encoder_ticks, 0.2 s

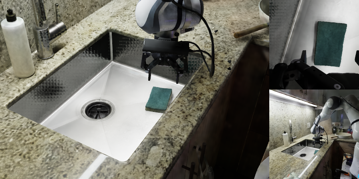R joints -24 31 -6 -117 13 141 32, 494 -276 92, -6 12 -99, 94 33 -1, 87. Camera 125 557 779, 39 -68 -62, -87 -50 0
1774,2404,1979,720,2193,3657,2411,87

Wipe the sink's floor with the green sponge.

1767,2416,1983,739,2207,3656,2414,87
